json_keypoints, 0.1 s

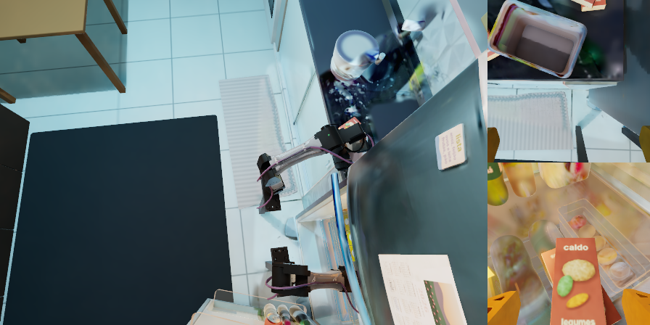R 369 -305 68, 76 -43 -49, -48 -88 1, 68. L 276 241 215, 50 3 -87, 3 -100 -1, 93. Camera -166 -89 1248, 4 31 -95, 99 -11 0
{"right": {"points": [277.1, -253.7, 126.0, 390.0, -266.2, 67.4, 347.6, -343.2, 68.1]}, "left": {"points": [216.3, 238.0, 319.3, 278.0, 185.0, 214.5, 274.3, 297.9, 216.2]}}

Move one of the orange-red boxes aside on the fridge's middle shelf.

{"right": {"points": [279.2, -258.8, 94.8, 391.4, -271.2, 34.9, 349.2, -347.9, 35.6]}}
